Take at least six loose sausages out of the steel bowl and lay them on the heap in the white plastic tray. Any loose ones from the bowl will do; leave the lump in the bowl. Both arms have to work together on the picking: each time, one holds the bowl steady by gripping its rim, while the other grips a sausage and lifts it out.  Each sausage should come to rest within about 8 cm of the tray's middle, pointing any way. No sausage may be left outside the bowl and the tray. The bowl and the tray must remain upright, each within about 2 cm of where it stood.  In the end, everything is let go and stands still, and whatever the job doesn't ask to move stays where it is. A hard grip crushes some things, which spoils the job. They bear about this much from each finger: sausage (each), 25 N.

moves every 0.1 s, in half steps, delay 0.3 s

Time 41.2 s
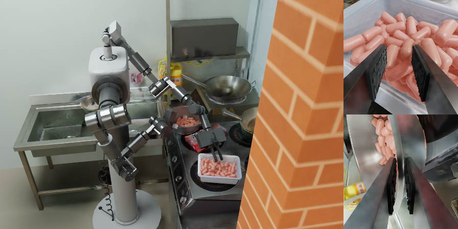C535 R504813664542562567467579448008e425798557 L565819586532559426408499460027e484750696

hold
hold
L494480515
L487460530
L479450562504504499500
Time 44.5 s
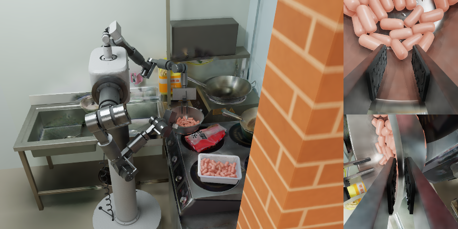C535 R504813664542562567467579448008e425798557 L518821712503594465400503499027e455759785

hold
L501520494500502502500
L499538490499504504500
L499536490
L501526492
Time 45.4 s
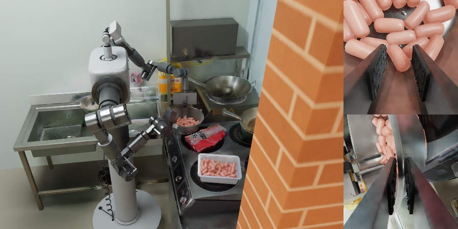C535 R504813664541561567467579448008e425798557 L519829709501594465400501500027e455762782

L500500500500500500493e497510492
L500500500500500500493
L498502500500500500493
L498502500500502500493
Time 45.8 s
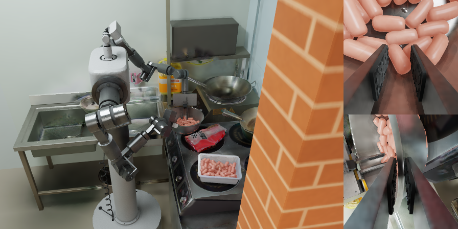C535 R504812665542561567468579448008e425798557 L519831709501594465400501500022e454764781

L500500500500502500493
L500500500500500500494
hold
hold
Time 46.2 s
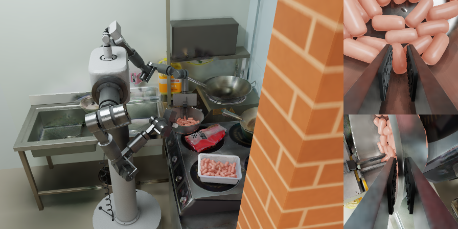C535 R504812665542561567468579448008e425798557 L519831709501594465400501500013e454764780

hold
hold
L499478506502498502500
L498454512
L499432508514484504500
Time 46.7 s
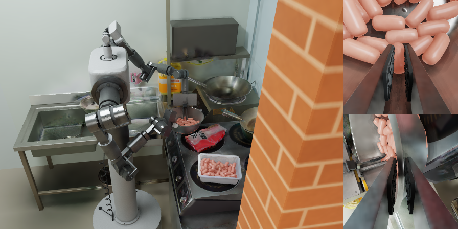C535 R504812664542561567468579448008e425798557 L519831709501594465400501500010e455764781

L501414504527468506500
L503402494536462505500
L503398492537458508500e585474419
L505420491528468504500e566486421
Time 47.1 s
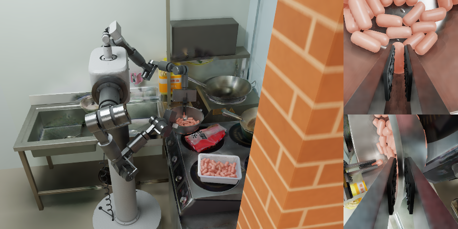C535 R504812664542561567468579448008e425798557 L517821711500596473401497489009e459760780

L503442490520478503500
L501472494510490501500
L501492496
hold
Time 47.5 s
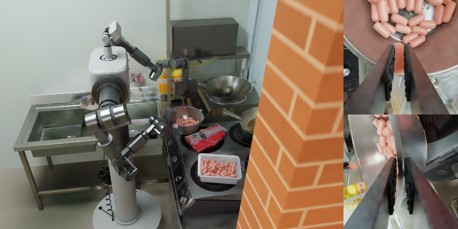C535 R504812664542561567468579448008e425798557 L518803710500600497407499463009e473755767

hold
L512496473492500497500
L524490449485500494500
L535486416475500490500
L544484391470500487500e502532448
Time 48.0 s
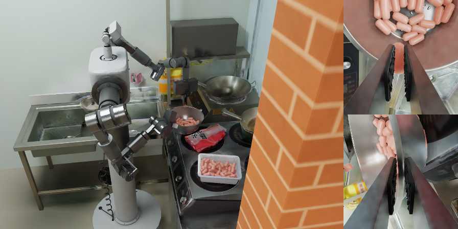C535 R504812664542561567468579448008e425798557 L518800709500600499408500460009e476754764

L548486382468500485500e499538437
L546490379470500487500
L546494377470500487500
L547496375471500488500
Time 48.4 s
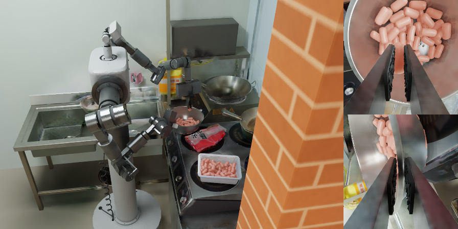C535 R504812664542561567468579448008e425798557 L526797690508598481408500460009e476758756

L544502377473500488500
L544504377473502488500
L542508379475502490500
L542512377477500491500
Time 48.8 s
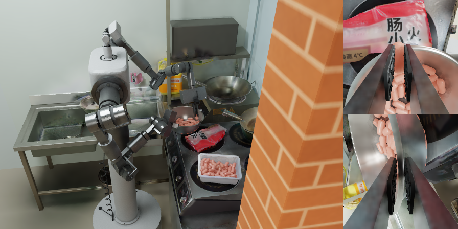C535 R504812664542561567468579448008e425798557 L537797664517590460408500460009e476764744

L542512377479500491500
L542512379479500491500
L541512375477500491500
L541512375477500491500
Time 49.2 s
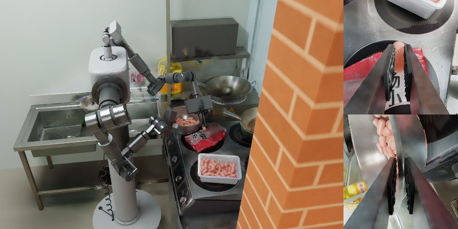C535 R504812664542561567468579448008e425798557 L547799638524580444408500460009e475768729

L540512377477500491500e509484441
L542512377477500493500e515472442
L535528396483500493500
L532532404485500494500
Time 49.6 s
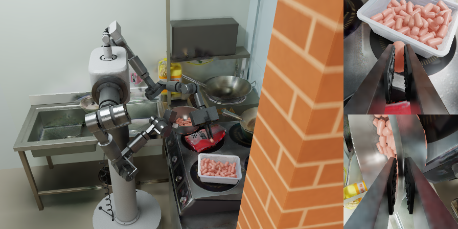C535 R504812664542561567468579448008e425798557 L556802611529567432408500460008e474768713

L525548429488500496500e516462448
L520554446492500499500e533442466
L512546473
L503532490
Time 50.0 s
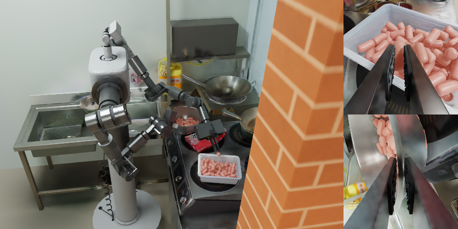C535 R504812664542561567468579448008e425798557 L563809590532557424408500461008e476762701

L503516496500500500522
L504502501500498500522
L502498500500498500507e496506501
hold
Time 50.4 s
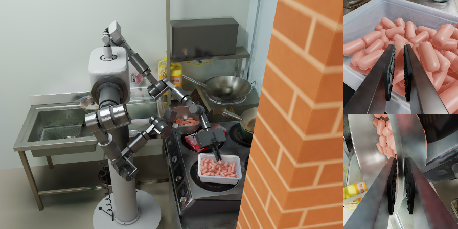C535 R504812664542561567468579448008e425798557 L565818585532555423408499461016e482753696

hold
hold
hold
hold
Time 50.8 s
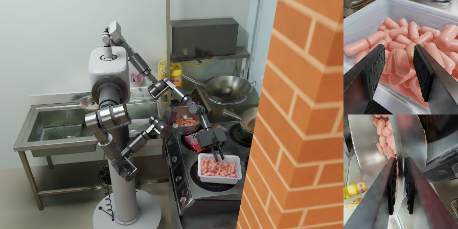C535 R504812664542561567468579448008e425798557 L566818585533555423409499460031e483752696

hold
hold
L491480517
L485458534500502498500
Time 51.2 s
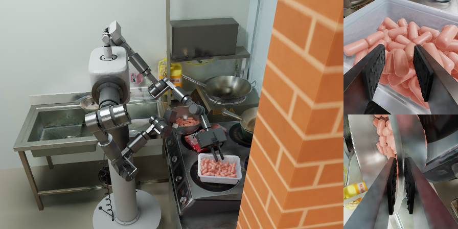C535 R504812664542561567468579448008e425798557 L566818585533555424408500460031e483753697

L475454571509510495500
L468448594513516496500e493532600
L463460614521526495492e491526590
L456480623525532496492
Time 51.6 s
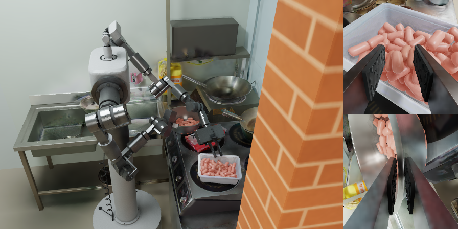C535 R504812664542561567468579448008e425798557 L563811590532555423408499461031e484755707

L454482623527534494500
L458484623527534494500e505486565
L458480623527536494500e497494550
L453482625529536494500
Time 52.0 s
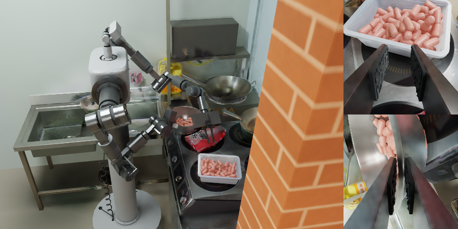C535 R504812664542561567468579448008e425798557 L554804613518566427402508482024e485756727

L453484625529536494500
L456484623527536492500e499482546
L450490622529538492500e492494537
L446492617531538492500
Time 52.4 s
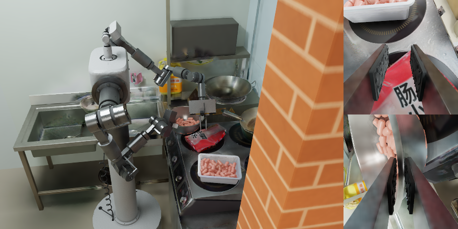C535 R504812664542561567468579448008e425798557 L544800639503580440402513512023e486751740

L434502616533540493500
L431508613533544493500e487506530
L422518602533546493500e480530515
L412528592536546491500
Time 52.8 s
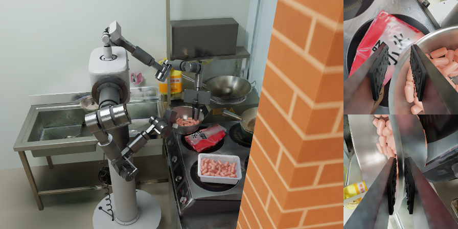C535 R504812664542561567468579448008e425798557 L532798665493591460411513544023e486747750

L417542583534542491500
L424550576531538492500e465554507
L448566549519524497500e453580489
L472580522508510499500
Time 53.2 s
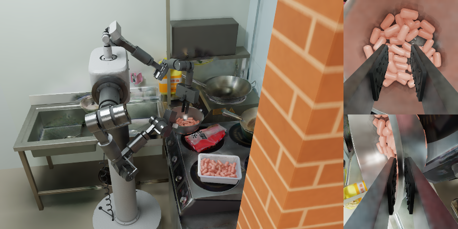C535 R504812664542561567468579448008e425798557 L515802686491599488432503574023e482749756

L485580508
L493572503e457562479
L498550502e458562470
L494532497
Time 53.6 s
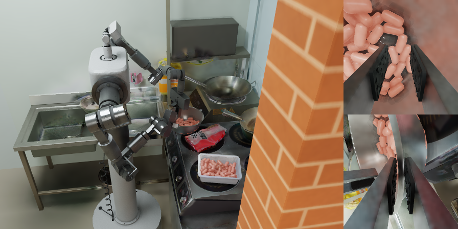C535 R504812664542561567468579448008e425798557 L505816695492600501445495583023e474761756

L498514500
Le493510491
Le495510491
hold
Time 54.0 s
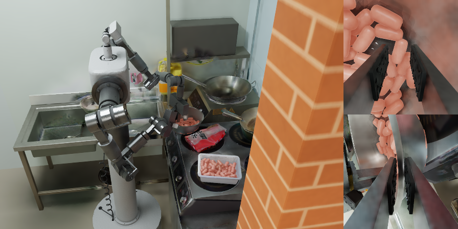C535 R504812664542561567468579448008e425798557 L504826695492600502445494583023e468770753

hold
hold
L498520500498502502500
L496540501495504503500
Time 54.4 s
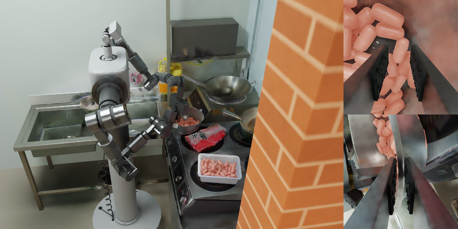C535 R504812664542561567468579448008e425798557 L505826695492600502445494583023e467771752

L495538503e468536481
L498528502e468540471
L496526497
L496524499
L498514500500500502495
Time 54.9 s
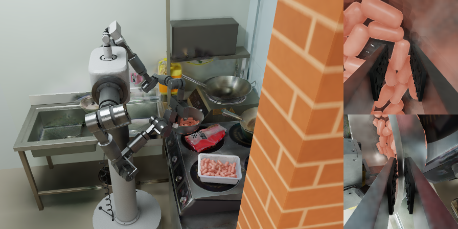C535 R504812664542561567468579448008e425798557 L505832695491600500447495585023e463775751

L500504500500500502495e485520476
L500502502500502502493e485520478
L498500498500500500493
L498500502500498500493
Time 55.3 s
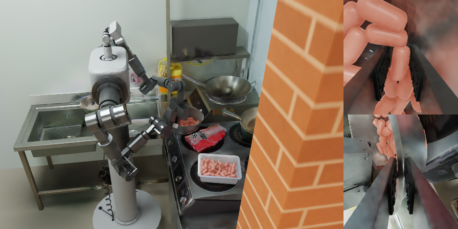C535 R504812664542561567468579448008e425798557 L504835695491600499447496585020e461778749

L498500502500500500494
hold
hold
hold
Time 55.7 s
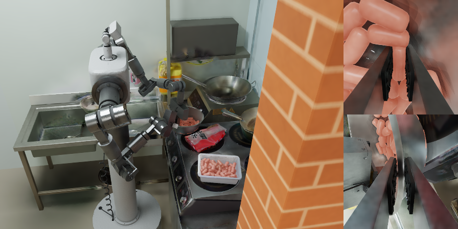C535 R504813664541561567468579448008e425798557 L504835695491600499447496585010e459780747

L502478500500496500500
L504454501
L506444499502476498500
L508444497502454498500e503506464
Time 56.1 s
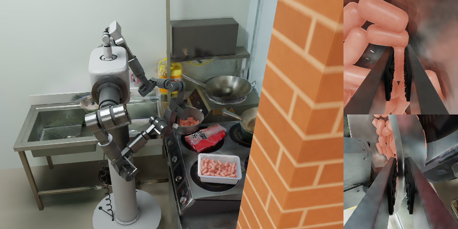C535 R504813664541561567468579448008e425798557 L504835695490600499446495584008e459780746

L507448497503444496500e498512455
L507448495503436496500
L507450497503436496500
L507448495503436496500
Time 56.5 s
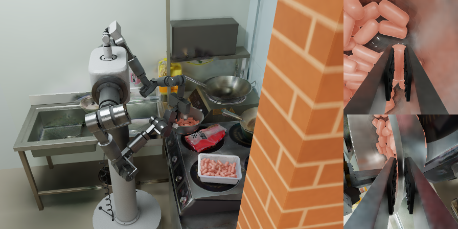C535 R504813664541561567468579448008e425798557 L505824696492600499427494568008e461779742

L507448495503436496500
L507448495503436496500
L507450497503438496500e519486468
L507450495503440496500e521482479
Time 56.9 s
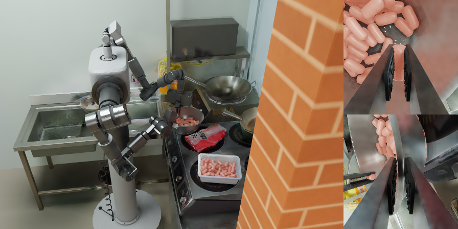C535 R504813664541561567468579448008e425798557 L506813695495600499403495525008e462780732

L506462499503458496500
L505474497501472496500
L502488498500486498500
L500496498e506494511
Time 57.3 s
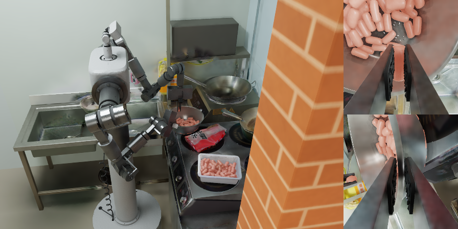C535 R504813664541561567468579448008e425798557 L507803695498600499402498480008e464779724

Le506494515
hold
hold
hold
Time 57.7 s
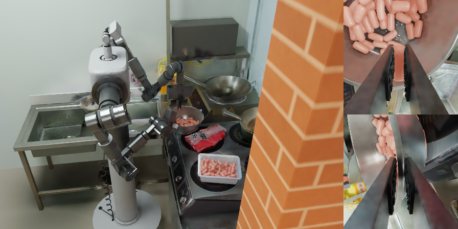C535 R504813664541561567468579448008e425798557 L507801694499600500404499470008e466778722

L523494481490498497500
L544490464481498493500
L564486439471498490500e518482515
L579484419466496487500e518482515
L580484407464496487500
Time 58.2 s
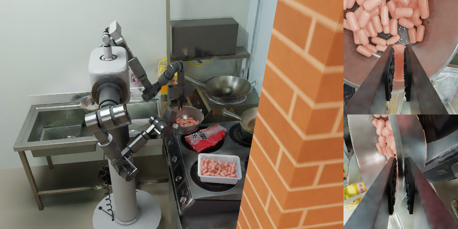C535 R504813664541561567468579448008e425798557 L511800692501600495405499470008e466777723

L574486396466496487500
L563490386468496487500
L554494383469496489500e502498488
L540498381473498492500e503498494
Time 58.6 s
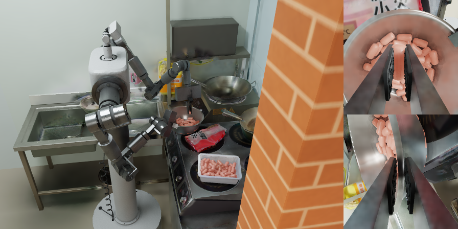C535 R504813664541561567468579448008e425798557 L527797674510595470405500467009e469774723

L532502379477498491500
L527504373479498491500
L523506372479498493500e500498472
L523504372479498493500e507492483
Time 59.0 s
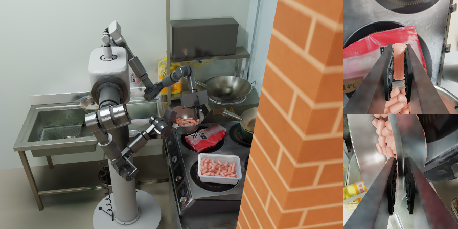C535 R504813664541561567468579448008e425798557 L538796649519585451406501465009e469774718

L522506376481498493500
L523504372479498493500
L521506370479498493500e504488462
L523506372479498493500e513480470
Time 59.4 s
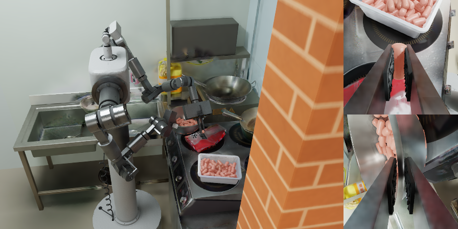C535 R504813664541561567468579448008e425798557 L544797621525575439407501463009e468774710

L522510378481498493500
L524522392485498494500
L521528400485500494500e538456487
L520546430490500497500e541454496
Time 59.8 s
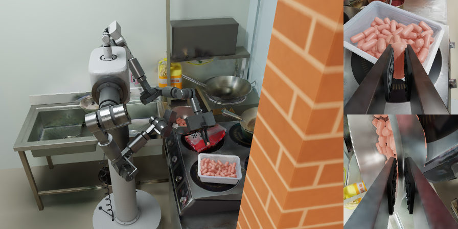C535 R504813664541561567468579448008e425798557 L549799594530563429408500461009e469771701

L521556455494498499500
L510548475
L507530493
L502516498500500500519
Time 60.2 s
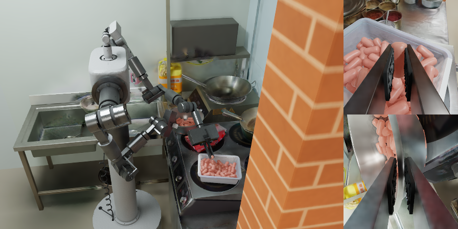C535 R504813664541561567468579448008e425798557 L553807576532555423408499460009e474764695

L502504500500500500519
L500500500500500500506
hold
hold
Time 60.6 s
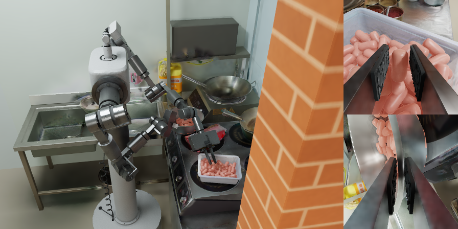C535 R504813664541561567468579448008e425798557 L555814574533555423409499460025e478759695

hold
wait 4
R500500500500500500533 L493478517
R500502500500500500533 L487456534
R500502500500500500516 L484450570
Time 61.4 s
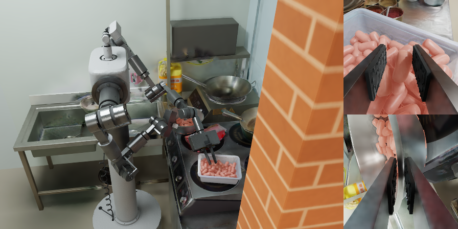C535 R504813664541561567468579448008e425798557 L554813574533555423408499460028e478759696

Re525506483 L482446596e470558580
R492486487e524508473 L490466622e460564583
R486474472 L491482630
R477468462 L494486626
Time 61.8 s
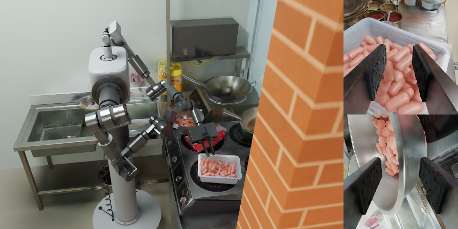C535 R504813664541562567467579448040e426798556 L551803583533554423408499460028e478763708

R472464457 L496488623e471526585
R477468464 L498492595e470526554
R482476471e509506477 L495496562
R490490486e513504484 L499502532
